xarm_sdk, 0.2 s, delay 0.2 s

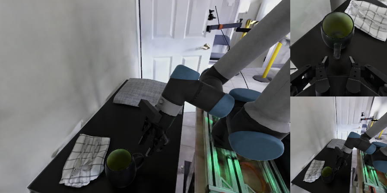R 317 212 111, 35 36 -87, 71 -70 0, 45. Camera 205 523 533, 28 -79 -54, -95 -32 -3
arm.set_servo_cartesian([317.0, 212.0, 111.0, -179.8, -29.9, 45.4])
arm.set_gripper_position(453)

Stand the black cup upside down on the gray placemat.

arm.set_servo_cartesian([314.1, 213.4, 108.1, -179.6, -29.9, 45.0])
arm.set_gripper_position(451)
